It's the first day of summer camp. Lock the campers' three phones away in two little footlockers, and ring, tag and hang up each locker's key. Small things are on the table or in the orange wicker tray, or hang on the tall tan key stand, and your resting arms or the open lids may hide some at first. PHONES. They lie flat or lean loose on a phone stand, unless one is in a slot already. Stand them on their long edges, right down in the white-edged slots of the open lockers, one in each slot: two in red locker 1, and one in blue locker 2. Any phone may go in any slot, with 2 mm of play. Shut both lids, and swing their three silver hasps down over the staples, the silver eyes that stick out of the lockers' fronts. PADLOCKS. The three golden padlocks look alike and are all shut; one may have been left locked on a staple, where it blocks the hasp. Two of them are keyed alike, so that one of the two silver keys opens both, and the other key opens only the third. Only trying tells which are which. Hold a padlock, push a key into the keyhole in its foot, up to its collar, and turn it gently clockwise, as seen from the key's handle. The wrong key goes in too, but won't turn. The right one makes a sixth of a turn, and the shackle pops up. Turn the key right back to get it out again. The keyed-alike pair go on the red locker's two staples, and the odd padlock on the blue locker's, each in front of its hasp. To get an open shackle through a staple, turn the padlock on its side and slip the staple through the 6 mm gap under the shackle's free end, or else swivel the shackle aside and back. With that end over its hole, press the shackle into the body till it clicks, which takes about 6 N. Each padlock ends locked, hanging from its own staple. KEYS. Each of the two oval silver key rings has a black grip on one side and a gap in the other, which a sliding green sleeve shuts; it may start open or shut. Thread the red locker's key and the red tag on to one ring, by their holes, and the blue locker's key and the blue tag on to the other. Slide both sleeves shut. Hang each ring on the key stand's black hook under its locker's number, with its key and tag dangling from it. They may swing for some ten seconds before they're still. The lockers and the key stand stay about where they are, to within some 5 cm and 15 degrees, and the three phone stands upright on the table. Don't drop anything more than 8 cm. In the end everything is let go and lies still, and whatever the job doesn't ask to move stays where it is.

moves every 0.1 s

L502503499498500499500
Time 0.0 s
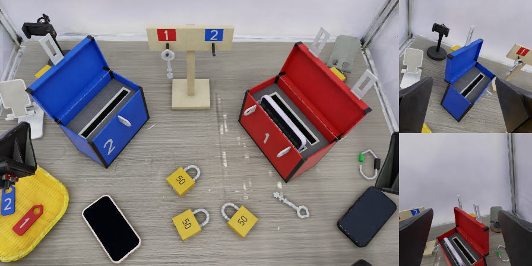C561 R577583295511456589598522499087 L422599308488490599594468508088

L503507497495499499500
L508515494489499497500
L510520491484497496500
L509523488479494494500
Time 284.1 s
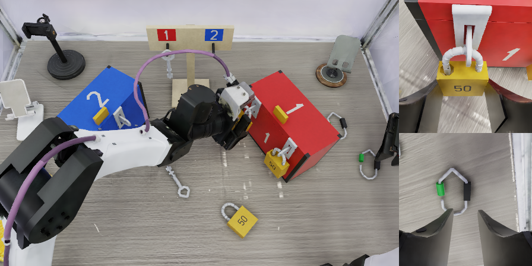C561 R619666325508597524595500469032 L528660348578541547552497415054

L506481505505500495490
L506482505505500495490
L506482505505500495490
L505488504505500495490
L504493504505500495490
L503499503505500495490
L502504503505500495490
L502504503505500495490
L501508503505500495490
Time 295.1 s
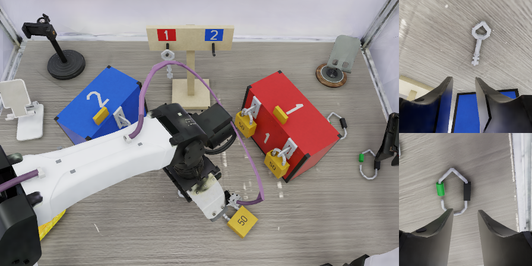C561 R619666325508597524595500469032 L494658316508600505421510440031

L481522495499505513500
L481523494498503512500
L485521494498502510500
L487521495498501509500
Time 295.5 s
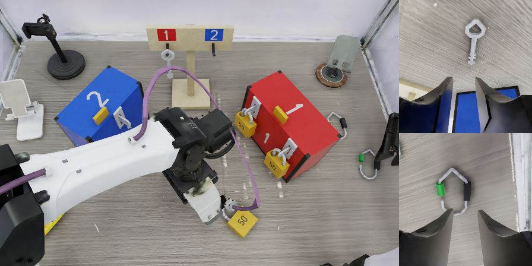C561 R619666325508597524595500469032 L492661316504600506419506442031

L488522495498501508500
L488523494498501508500
L488521494497501507500
L489518494498501507500
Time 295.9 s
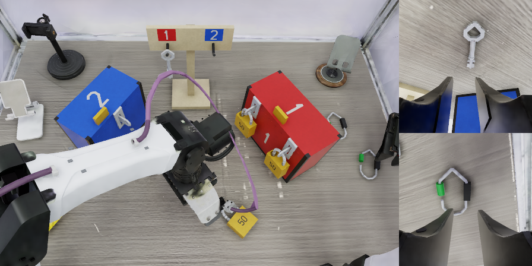C561 R619666325508597524595500469032 L492663316503600506418506443031

L490515494498500507500
L489514494497500507500
L488514493497500507500
L488514493497500507500
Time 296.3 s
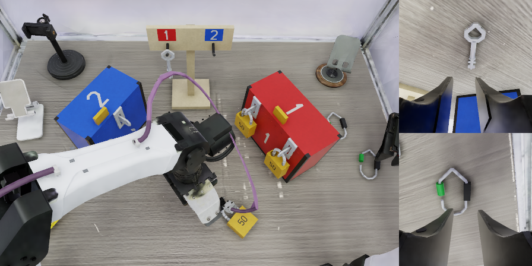C561 R619666325508597524595500469032 L492664316502600506418505443031

L489512494497500507500
L492508495498500505500
L495503497499500503500
L497499498
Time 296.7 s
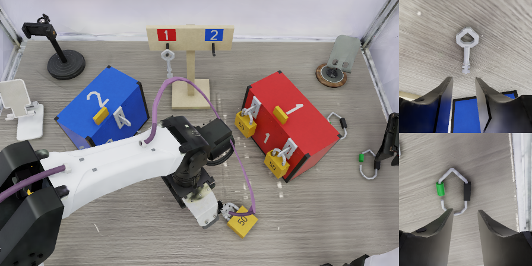C561 R619666325508597524595500469032 L490667315498600504418501443031

L497498498
L498498498
L499498499
hold
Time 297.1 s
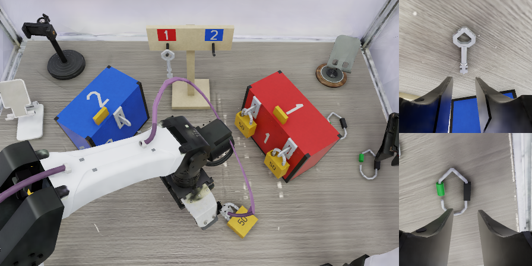C561 R619666325508597524595500469032 L490667314497600504418500443031

hold
hold
L501498501
hold
hold
L501498501
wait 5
R500505501 L501504501
R500510502 L500510501
R501515502500501500500 L500515501
R501520502 L499520501
R501523501 L501520502
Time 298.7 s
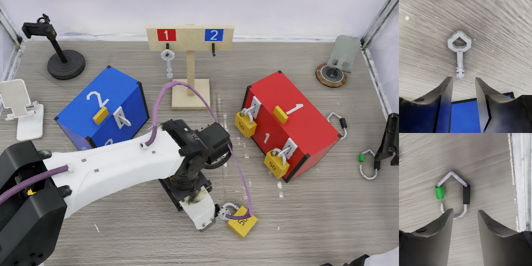C561 R619668326508596525595500469032 L489669313496600503418499443031

R501522501 L502520503
R501519502 L503520503
R501514502 L503517503
R500514501 L502518502
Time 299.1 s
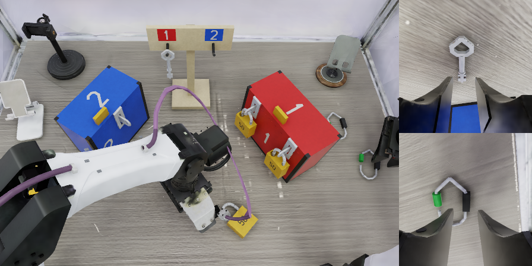C561 R620671327508596525595500469032 L489672314498600504418501443031

R500514500 L501519501
R500516500 L499521500
R500517500499502501500 L499521500498501501500
R500514499 L500518501
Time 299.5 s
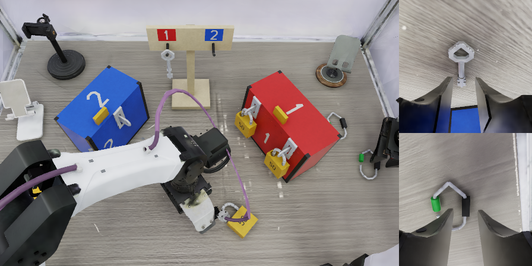C561 R620673327508596525595500469032 L489674314498600504418501443031

R499511499 L501515501
R499509499 L500513501
R499508499 L500512501
R499508498 L500512501
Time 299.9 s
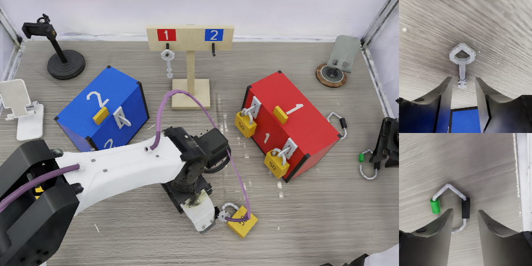C561 R620674327508596525595500469032 L489675314498600504418501443031

R498509498 L500512500
R498508498 L499511500
R499505498 L499507500
L499503500
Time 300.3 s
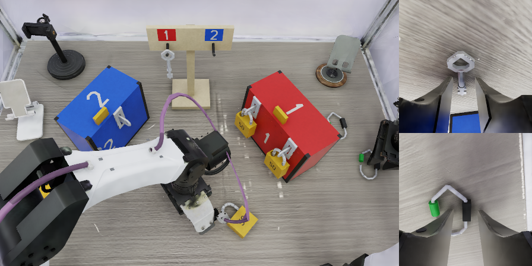C561 R620676327508597524595501468032 L489677314497600503417499444031

hold
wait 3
R500500500 L500501500
R500501500 L500503500
R500501500500500500494 L500503500
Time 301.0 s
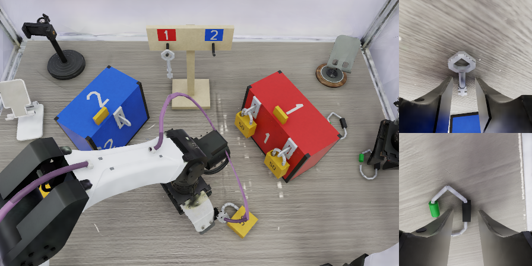C561 R620676327508597524595501468031 L489678314498600503417500444031

R500501500500500500494 L500502500
R500501500500500500495
hold
L500502500500500500495
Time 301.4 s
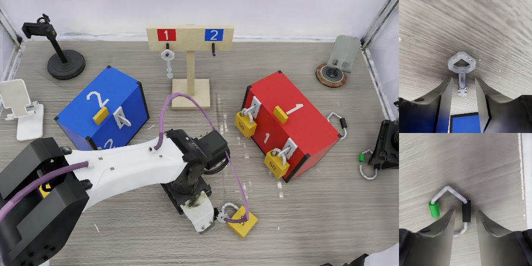C561 R620676327508597525595501468026 L489678314498600503417500444030

hold
L500502500500500500495
hold
hold
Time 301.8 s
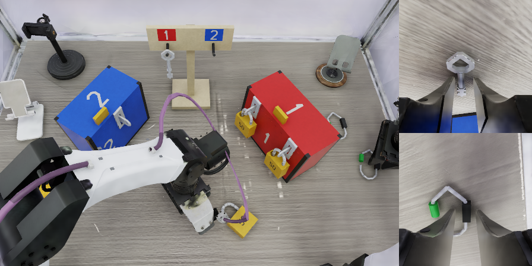C561 R620676327508597525595501468026 L489678314497600503417499444026

L501502501
hold
R500501499500500500473 L501502501500500500475
R500501499500500500473 L501502501500500500475
R500500499500500500484 L501502501500500499484
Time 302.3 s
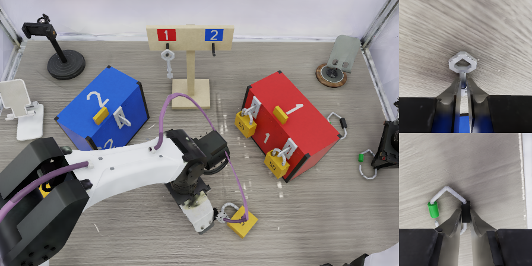C561 R620676327508597525595501468010 L489678314497600503417499444007

R500500500500500500491 L502502500500500499494
R500500500500500500491 L501502500500500499494
R500500500500500500491 L501501500500500499494
L501502500
L501502500
L501502500
L501502500
L501502500
L501502500
L501502500
L501502500
R500495499 L501496500
R500490498 L501491500
R498476496500499500491 L500479498500499499494
R496463493501499500491 L499467496500498499493
R489445489505496500491 L496455491498493497493
R485430488510494499491 L493443486498488496493
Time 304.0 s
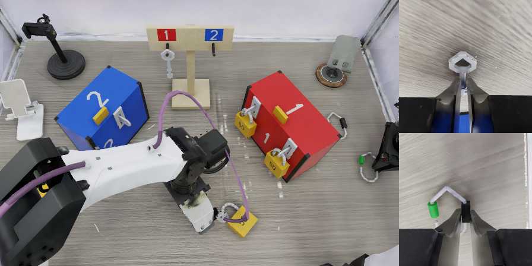C561 R618671324507597524595501468010 L489675313497600501418498443007

R481428488514492498491 L490441483497483494493
R475437484514490499491 L487446482496481495493
R470451480512489501491 L485455481495480496493
R465463477510489503491 L485461482494480497494
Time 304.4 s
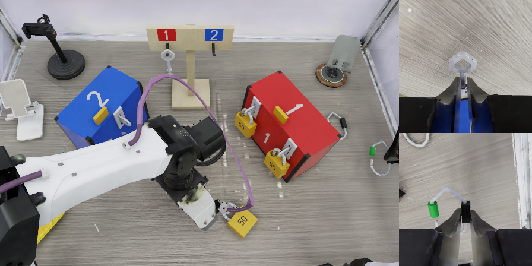C561 R613653320508592539596503473010 L486664309502600498427500432007

R462465478510488503491 L486463483494479497493
R460465480512487502491 L488461485495479496493
R458466481513487502491 L490462488495479495494
R454469482514486501491 L491463489495479495493
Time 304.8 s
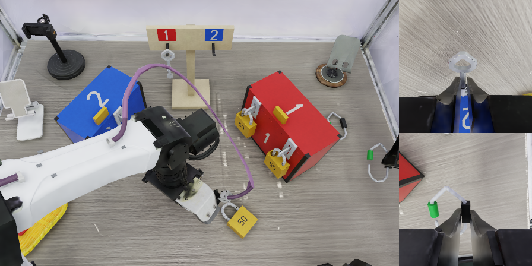C561 R605644315505587549598506479010 L484659307505600494438498421007

R452472483513486502491 L492464490495480495493
R463480489509488502491 L494469491496485497493
R463483490509489502491 L495470491496485497493
R460486490510490502491 L496470492495484497493
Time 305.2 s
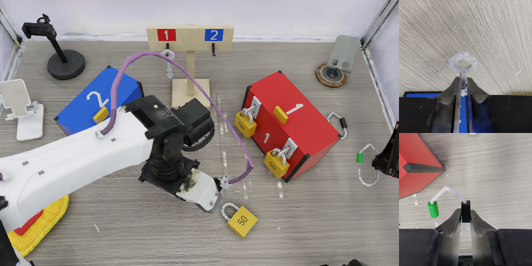C561 R593638310499581559599508491010 L482655306509599490452495413007

R452485487512489502490 L495469493495482496493
R463483490511492502491 L496473494496485497493
R464483493512492503491 L496475493495485497493
R461489494511493503491 L498474492494484497493
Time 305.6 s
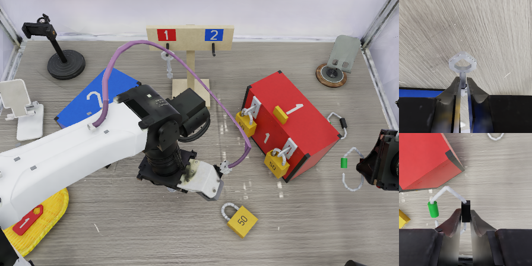C561 R582634307493574567600509501010 L482651306513598487463492407007

R454491493512491503490 L499473494494482496493
R452487496515491502490 L500473495493480496493
R457483501517494501490 L501476495491478497493
R468486505515498501491 L501479494491481498493
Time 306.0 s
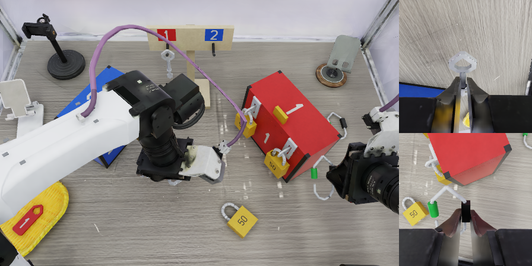C561 R568634303482568571598511515010 L482647306518597486477490403007

R468488508515499502490 L504481494490480499493
R469488512517501502491 L505483492489479499493
R474487513516501502490 L504484492490482499493
R470485516517500502491 L506483492490481499493
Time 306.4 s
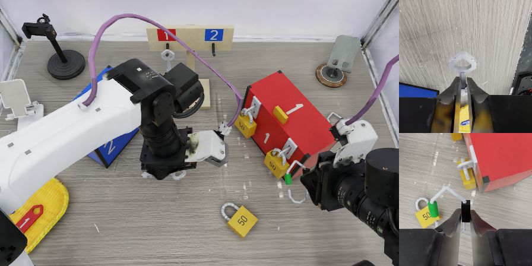C561 R554635303474561575596509527010 L484645307523596482495482402007

R470482521519502503490 L507483492489481499493
R469483522519501503491 L508484493489482499493
R463483523520499504490 L510484492489481498493
R465483529520500505491 L510484491488480499493
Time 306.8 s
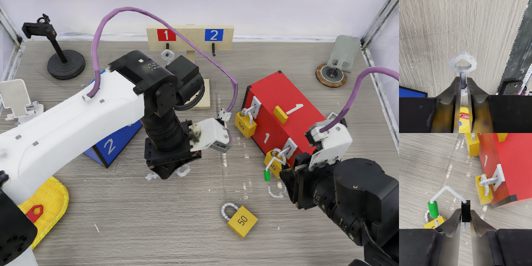C561 R544636306469551580594505533010 L487644307527594478510474404007

R466482529520500505490 L511483490489481499493
R463480531521498506491 L515483489488480499493
R463476533522497507490 L516483487487480499493
R468475531520497506490 L515484488488482499493
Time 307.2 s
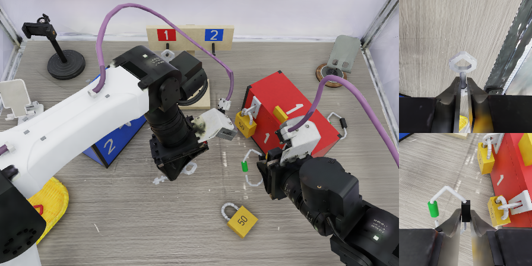C561 R534639313466544583593503537010 L491642306532591475525466409007

R469472528520497506491 L517484486488482499493
R471471524519496505491 L517484484489483499493
R473474521518496505491 L517483484490484499493
R481477516514498504491 L514484486492488499493
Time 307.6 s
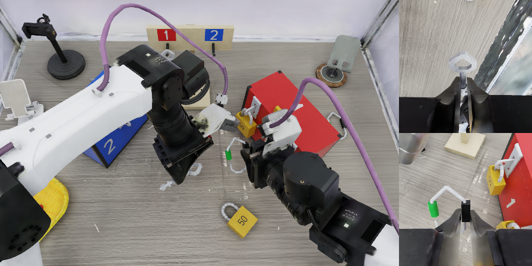C561 R526638319461535585591501541010 L493642304536589471539458418007

R484477508512499504491 L513485489494491498493
R485477502511499503491 L513486490495493498493
R485479499510499503491 L512486491496495498493
R488483499508500502491 L512487492497496498493
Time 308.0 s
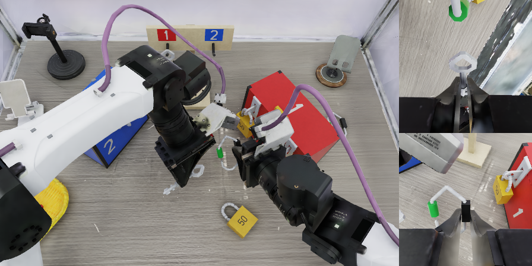C561 R521636318458529586590501544010 L495641302537588470544455423007

R492486501507501501491 L511487493498497498493
R494487499506502501491 L509487493498497498493
R494487498506502501490 L508487495499498498493
R494487497505502502491 L508488495
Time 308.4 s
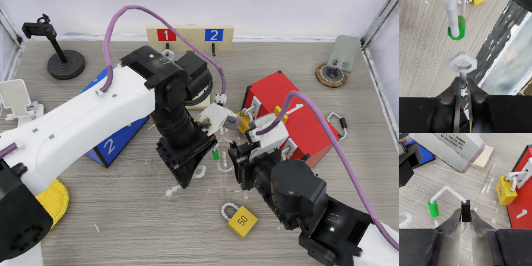C561 R519636317458528586590499544010 L496641302538587469546454424007

R496487499505502502491 L507488496
R498487501505502502490 L507488495
R499488502504502502490 L506489495
R498488502504502502491 L503493495
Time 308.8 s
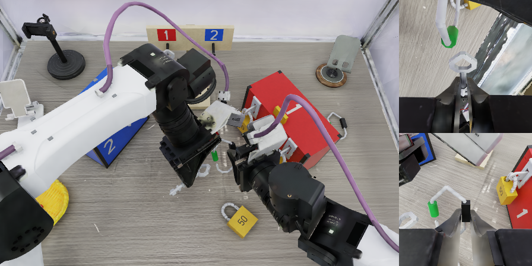C561 R519636317458528587590499544010 L498639302540587470545453424007

R498488502504501502491 L499496496
R498488502504501502490 L497497497
R498488502504501503491 L497498499
R498490502503501502490 L498498500
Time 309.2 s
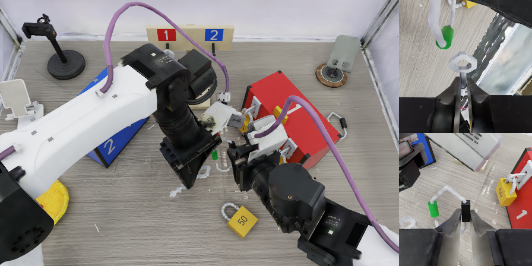C561 R519634317459526587590499543010 L498638301539587469546452425007

R499492501 L499498500
R500494501 L499498501
R500495501 L499498501
R499495501 L500498501
R499495501
R499495501
R499496500
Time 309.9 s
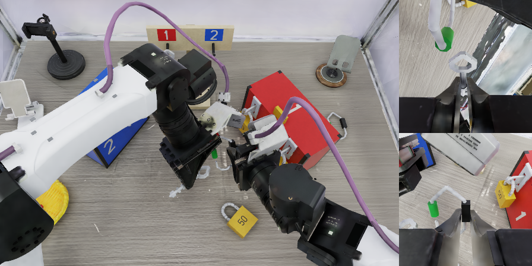C561 R519634317459525588591499542010 L498638300539587469546452425007

R499496500
R500498500
hold
hold
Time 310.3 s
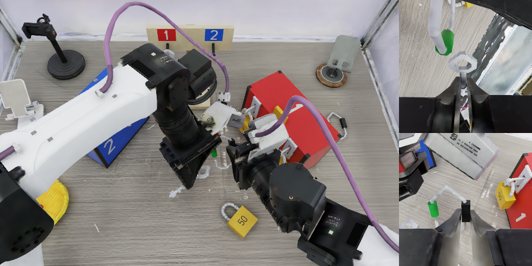C561 R518633317459524588591499542010 L498638300539587469546452425007

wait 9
R498501498500499500491
R496501496500498500491
R493501494500497500491
R491501492500496500491
R493501493500496500491
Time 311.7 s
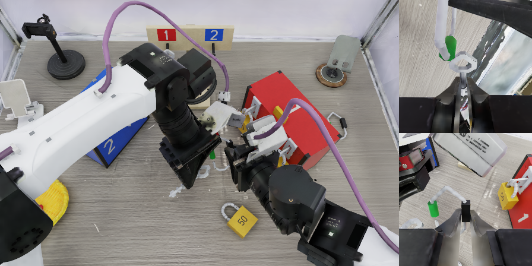C561 R517632316457524587590499544010 L498638300539587469546452425007

R493501494500497500491
R493501494500497500491
R493502494500497499491
R493502493500496500491
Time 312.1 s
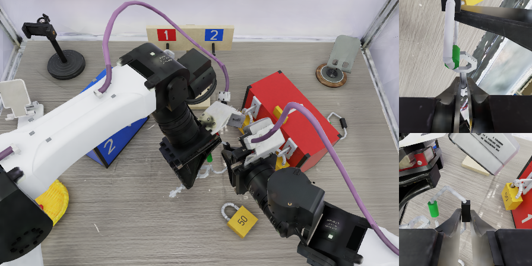C561 R516632315455524586589499546010 L498638300539587469546452425007

R493502493500496500491
R493502494500497500491
R492502493500496500491
R492502492500496500491
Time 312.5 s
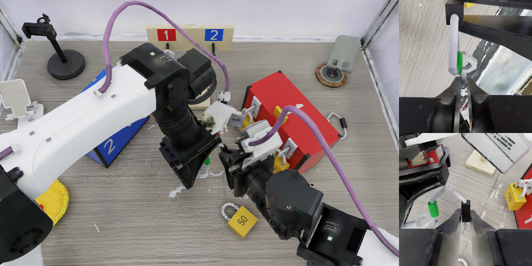C561 R514632313453524585588499548010 L498638300539587469546452425007

R493502494500497500491
R492502493500496500491
R492502493500496500491
R494502494500497500491
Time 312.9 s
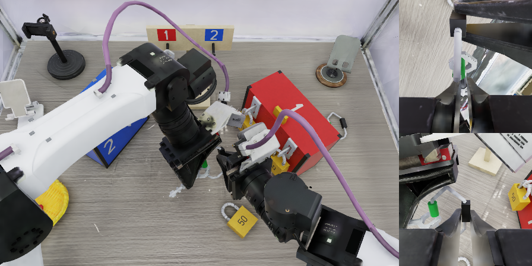C561 R513632312452524584587499550010 L498638300539587469546452425007

R495502495
R496502497
R497502498
R497502498
R497502498
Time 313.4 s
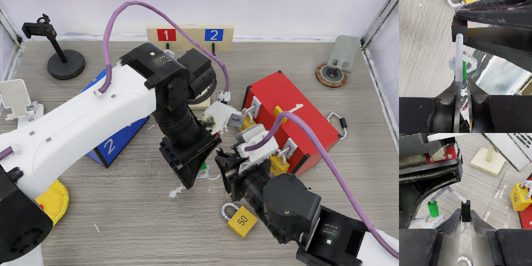C561 R512632311451524584586499551010 L498638300539587469546452425007

R498502498
R498502499
R499502499
R499502499
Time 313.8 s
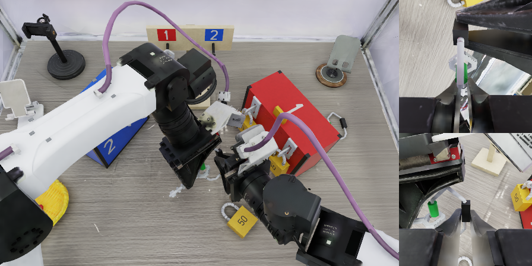C561 R512632311450523584586499551010 L498638300539587469546452425007

R500502499
R500503500
R501504500
R501504500
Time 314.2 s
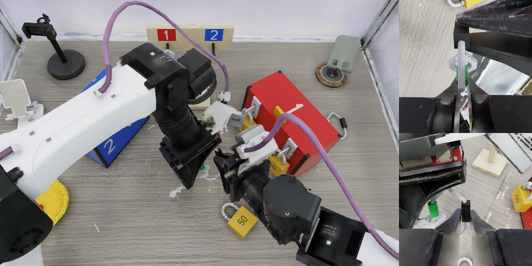C561 R512632311450523583586500552010 L498638300539587469546452425007

R501504500
R501505500
R501504500
R501504500
hold
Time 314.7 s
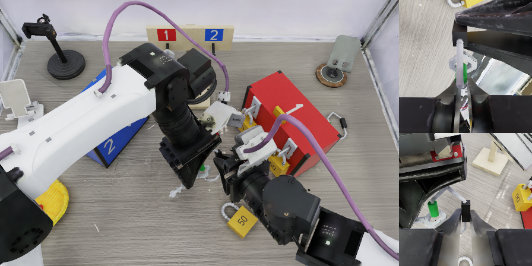C561 R512633311450523583585499552010 L498638300539587469546452425007

hold
hold
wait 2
L500503500501499498493
L500505499501498497493
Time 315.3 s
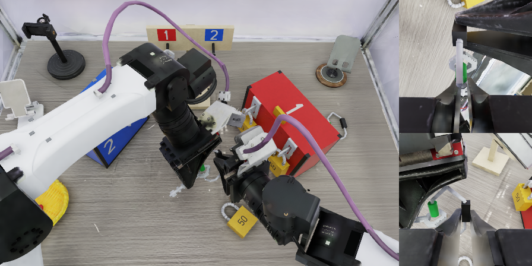C561 R512633311450523583585499552010 L498638301540587470545453425007

L501508497502497496493
L501508495502497495493
L503508496502497495493
L505508498503496492493
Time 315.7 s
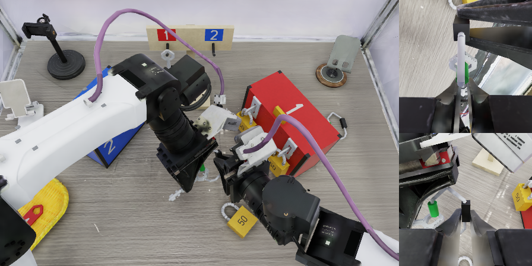C561 R512633311450523583585499552010 L497640300543586473546454424007

L506509498503495491493
L506508497503495491493
L509506498504495489493
L509508498504494488493
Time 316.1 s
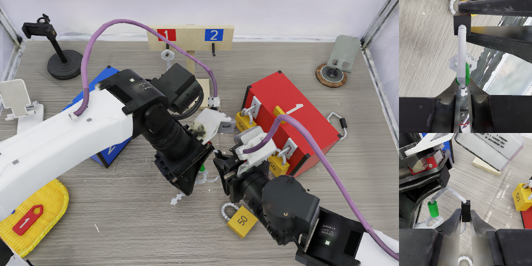C561 R512633311450524583585499552010 L498642299550584480546454424007

L509508498504495489493
L510508499504494488493
L511508500505494488493
L510508500504494489493
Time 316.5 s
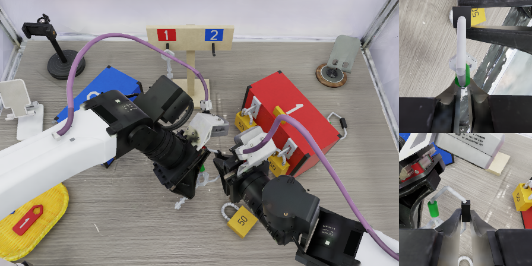C561 R511633311449524583585499552010 L499644298560579487546453425007

L510507501505494489493
L511508502505494489493
L511508501505494489493
L510507501504495489493
